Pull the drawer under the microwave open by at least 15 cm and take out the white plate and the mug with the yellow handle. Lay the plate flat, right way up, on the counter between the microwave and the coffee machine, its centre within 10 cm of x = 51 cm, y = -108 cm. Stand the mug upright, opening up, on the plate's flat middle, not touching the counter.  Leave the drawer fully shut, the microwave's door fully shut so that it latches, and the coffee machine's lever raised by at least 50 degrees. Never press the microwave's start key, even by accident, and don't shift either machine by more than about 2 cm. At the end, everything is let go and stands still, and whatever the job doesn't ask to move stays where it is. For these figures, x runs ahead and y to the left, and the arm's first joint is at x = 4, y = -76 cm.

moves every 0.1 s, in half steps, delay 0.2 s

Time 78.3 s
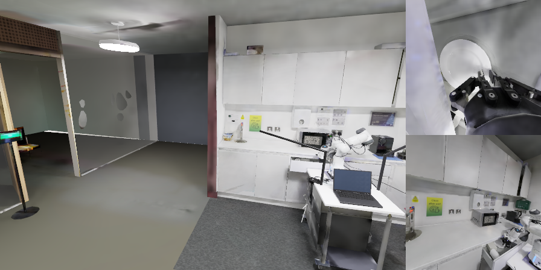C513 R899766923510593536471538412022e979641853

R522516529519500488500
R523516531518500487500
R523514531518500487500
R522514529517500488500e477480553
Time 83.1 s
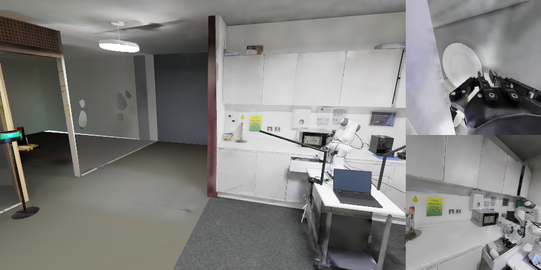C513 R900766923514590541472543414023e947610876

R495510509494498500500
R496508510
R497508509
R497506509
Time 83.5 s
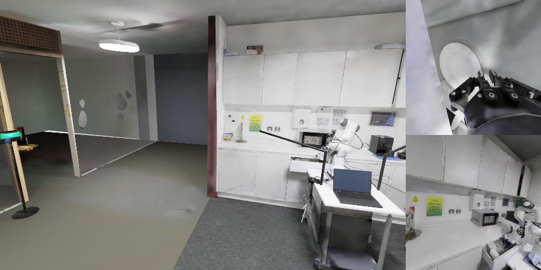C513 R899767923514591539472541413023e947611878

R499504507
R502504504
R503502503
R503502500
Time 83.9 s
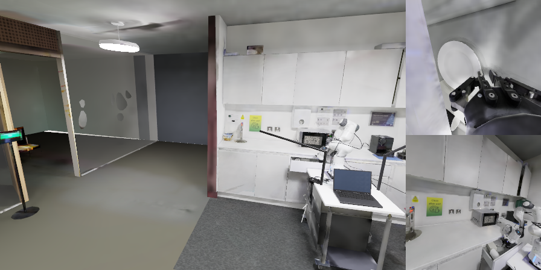C513 R899768924513591538473541413023e946612879

R503502500
R503502500
R503496503504500498506
R503488506507500498506
R506490514511500497500
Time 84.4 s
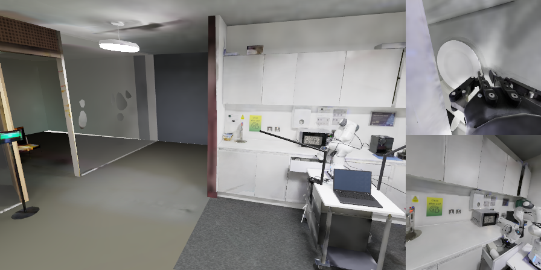C513 R899768924513591538473540413024e946612879

R508494521515500495500
R509500525518500495494
R506506528520500497494
R503506525520500497500e505516518
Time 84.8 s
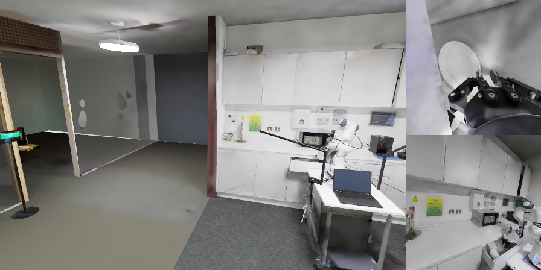C513 R900768925515590541475543413027e947612879

R503506525520502497500e503516520
R504504528521502498500
R504502528521502498500
R505502527521502498500
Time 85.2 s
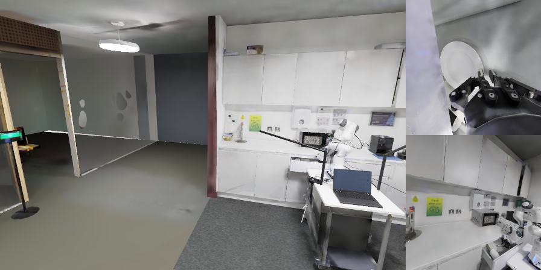C513 R901768928517587546477549416023e947613881

R503502525521502498500
R503502523523502499500
R502502521523502499500e499516521
R502502518523502499493e495514523
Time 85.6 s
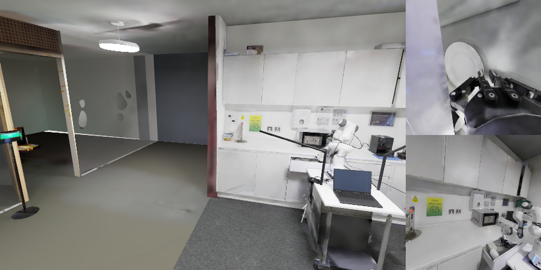C513 R902768932519583553479556420023e947615883

R500502517520502499493
R498500514518502501495
R497500511516502501500
R496500510514502502500e492508517
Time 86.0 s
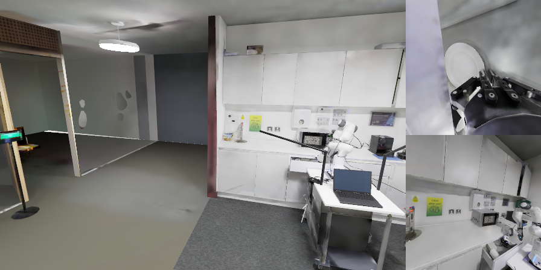C513 R904769934521578558480562424015e946616885

R496500510514502502500e489506517
R496500510514502502500
R496502510514502502500
R497502509514502502500
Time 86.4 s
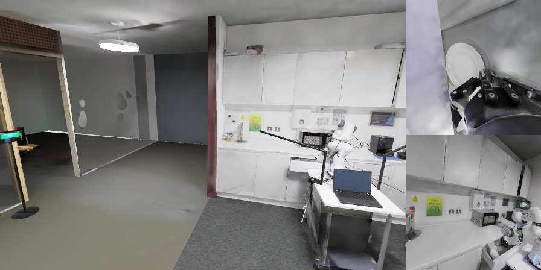C513 R904769935522576561481565427015e945616887

R497504509513502504500e484506520
R494504506511502505500e486506517
R494504503509502505500
R494504500507502507500
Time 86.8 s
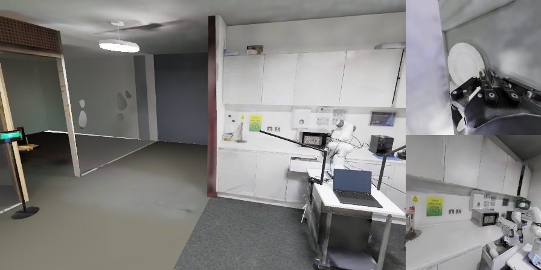C513 R904769937523573564482568429015e943617889

R493504499506500506500
R493504499504500507500
R493504499504500507500
R493504499504502507500
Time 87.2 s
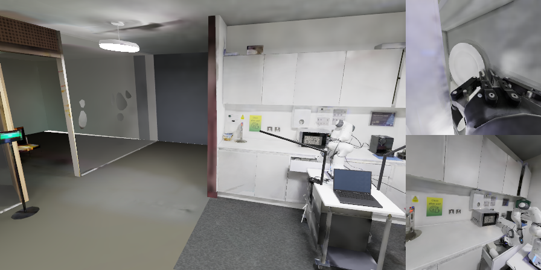C513 R904769937523572565482569430015e941616889

R493504499504502507500
R493504493500502508500
R493502490497502509500
R491502486493502510500
R491500480490502510500
R489500476488502513500e478474488
R489500471486502512500e477472486
R488500466483502512500
R488500461485504510500
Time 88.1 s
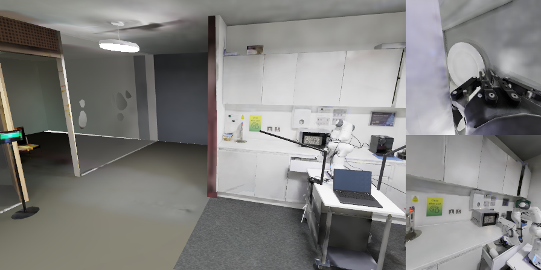C513 R904769937521576562480565427015e940614888

R486498459483504509500
R486498459483502509500
R486498459483502509500
R486498462482500508500
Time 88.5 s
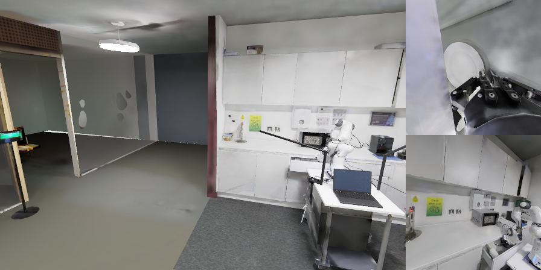C513 R903769934519581556477559423016e938612887

R489498468487500505500
R494496475492500503500
R495488482496500502516
R495480485499500501516
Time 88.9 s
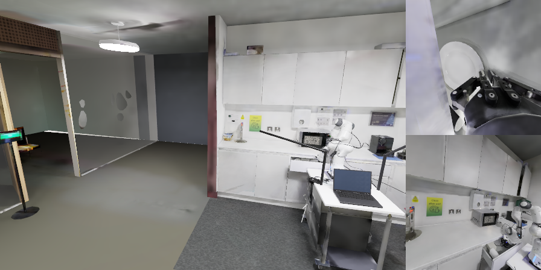C513 R902769931517584551476554419016e937610886

R495480485499500501513
R497486483
R498488484
R500486486
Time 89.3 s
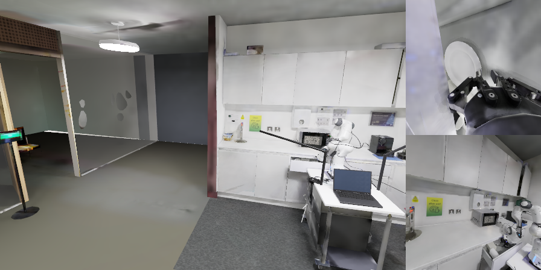C513 R902769931517585550475553419032e936609885

R500486486
R500486486
R501488487
R504488493
R507490498
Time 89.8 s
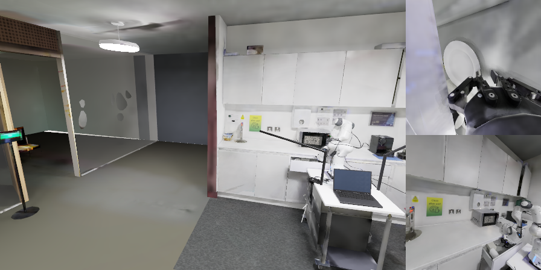C513 R901768930516585550475553419032e936609885

R504494501
R502498504
R497500503
R497502503
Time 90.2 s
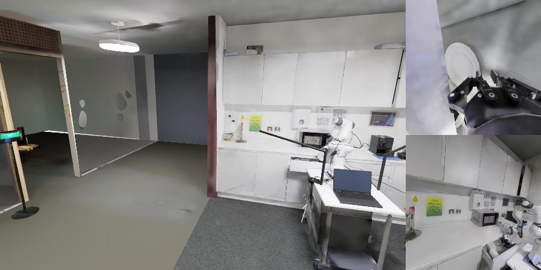C513 R902767929517585550476553419032e935607883

R496502502
R497502503
R497502503
R497502503
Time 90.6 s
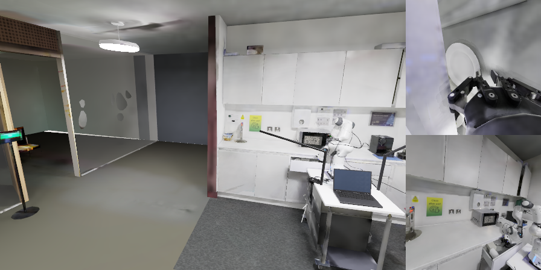C513 R902767929517585551475553419032e935607883

R497502503
R497502503
R497502503
R497502503
R497502503
R497502503
R496502502
R496502502
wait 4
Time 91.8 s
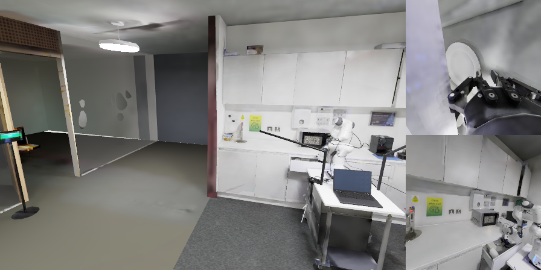C513 R902767929517584551475554419032e935607883

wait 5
R503500506504500498500
R503502511508500497500
R503502517513500495500
R502502521515498495500
R501504520515498495494
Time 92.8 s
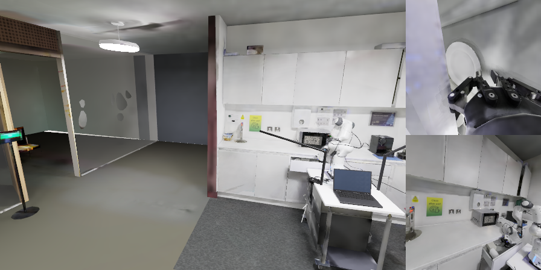C513 R902767931518583552475555420032e935608884

R503506517515498495494
R503506514515498495500
R503506514515500495500
R502506513515500495500e495516523
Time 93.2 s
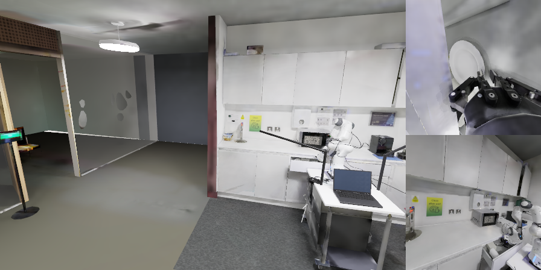C513 R902767934519579558477561424025e936610886

R502506513515498495500e491516524
R502506510515498495491
R503506511513498495491
R504506510511498497493
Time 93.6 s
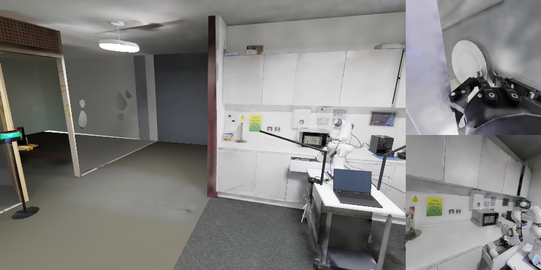C513 R902768936520575562478566428024e936612889

R506506508511498497500
R504504507508500497500e492508514
R503504503e489504512
hold
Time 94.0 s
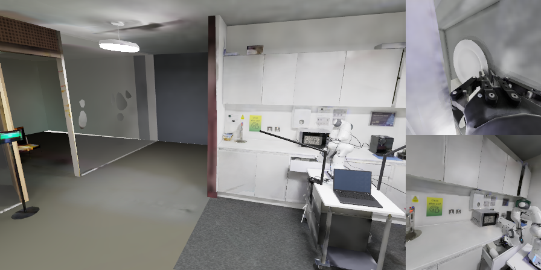C513 R903769937521573565479569431016e936614891

hold
hold
R504502498
R504502498
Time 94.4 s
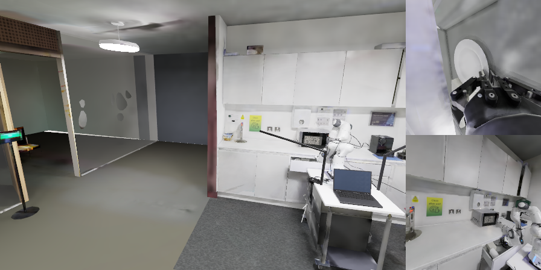C513 R902769937522572566479570431016e935614892

R504502498
R504502498500500500484
R504502498500500500484
R503502497500500500487
R503504497500498500487
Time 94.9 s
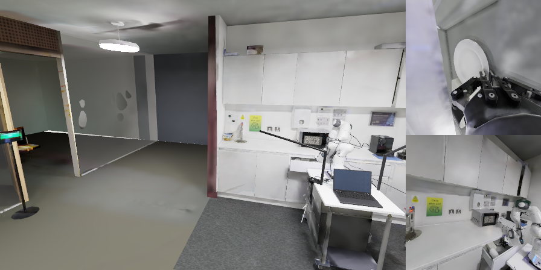C513 R902769938522571567479570432013e935614892

R503504497500498500487
R503504497
R501504496
R501504496
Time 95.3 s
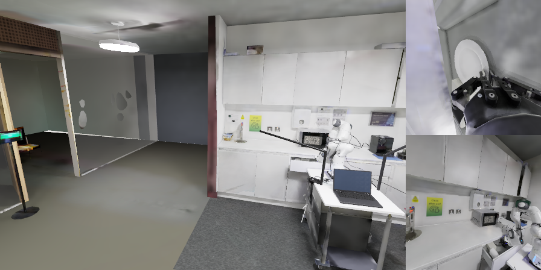C513 R902769938522571567479570432013e934614892

R501504496
R501504496
R501504496
R501504496
R501504496
R501504496
R501504496
R501504496
R501504496
R501498487496498502490
R499492480492498503490
R498486473486498500490
R496480469482500499490
R493474461479502496490
R492470456477502492490e441444461
